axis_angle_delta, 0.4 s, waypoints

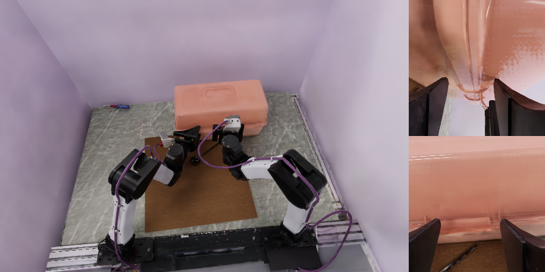R 435 -114 158, 100 -5 -8, -5 -100 -3, 69. L 449 10 116, 95 -32 -7, 7 -1 100, 53. Camera -117 5 946, 55 -3 -84, -8 -100 -2

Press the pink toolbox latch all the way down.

right position: -0.4 0.7 1.6; rotation: -0.34 -0.51 0.79 4.7; gripper: 3.4
left position: 0.5 -0.5 -0.3; rotation: 0.68 0.32 -0.66 1.4; gripper: 4.2
